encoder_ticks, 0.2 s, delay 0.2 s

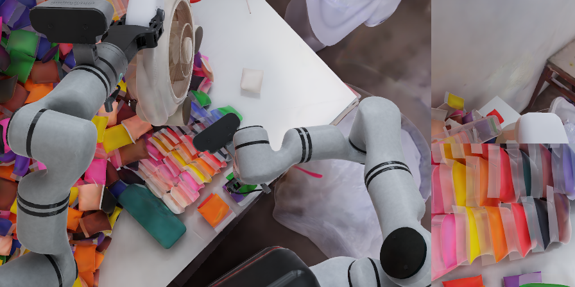R joints 48 99 -122 -101 -123 -103 241, 260 -134 59, -1 0 -100, 9 -100 0, 46. L joints -98 -88 87 50 119 82 -194, 524 -83 436, 50 -55 -66, -61 -77 17, 45. Camera 154 5 1223, 18 -11 -98, -53 -85 0
2593,3170,658,904,644,881,4795,46,933,1050,3039,2620,3397,2978,-155,45

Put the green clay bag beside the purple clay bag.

2590,3216,602,953,594,938,4723,59,933,1050,3039,2620,3397,2978,-155,0
